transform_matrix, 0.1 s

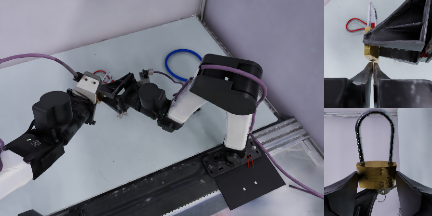R 321 33 158, 82 57 -2, -2 -1 -100, 57. L 289 66 176, 77 -51 -37, -62 -74 -27, 1. Camera -111 -10 700, 48 -18 -86, -37 -93 -1
right matrix: 0.575 -0.019 0.818 0.321 -0.818 -0.010 0.575 0.033 -0.003 -1.000 -0.021 0.158; gripper: 0.057
left matrix: 0.136 -0.618 0.774 0.289 -0.439 -0.738 -0.512 0.066 0.888 -0.270 -0.372 0.176; gripper: 0.001

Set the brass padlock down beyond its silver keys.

right matrix: 0.595 -0.017 0.803 0.318 -0.803 -0.015 0.595 0.034 0.002 -1.000 -0.023 0.158; gripper: 0.016
left matrix: -0.025 -0.551 0.834 0.290 -0.604 -0.656 -0.452 0.062 0.797 -0.515 -0.317 0.173; gripper: 0.000
